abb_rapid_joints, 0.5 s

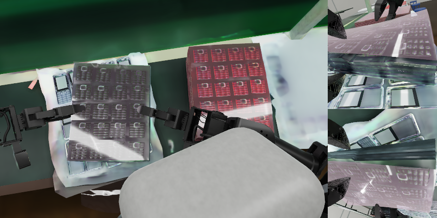R joints -4 -37 44 -129 73 -12 44, 324 68 143, 43 70 -57, 11 59 80, 58. L joints -3 70 -8 -91 -79 -68 22, 357 277 149, 19 -80 -56, 9 59 -81, 68. Camera 152 33 882, 22 -3 -97, -15 -99 0
T_ROB_R: MoveAbsJ [-4.1,-37.3,44.2,-129.2,72.7,-12.1,43.9], vmax, fine, tool0;
T_ROB_R: g_MoveTo 58.2;
T_ROB_L: MoveAbsJ [-3.0,69.9,-7.7,-91.2,-78.6,-68.0,22.3], vmax, fine, tool0;
T_ROB_L: g_MoveTo 68.2;

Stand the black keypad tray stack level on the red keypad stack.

T_ROB_R: MoveAbsJ [-2.9,-42.8,40.0,-133.5,68.0,-12.8,41.9], vmax, fine, tool0;
T_ROB_R: g_MoveTo 55.7;
T_ROB_L: MoveAbsJ [-2.6,69.5,-6.6,-95.6,-68.6,-67.7,12.5], vmax, fine, tool0;
T_ROB_L: g_MoveTo 64.4;
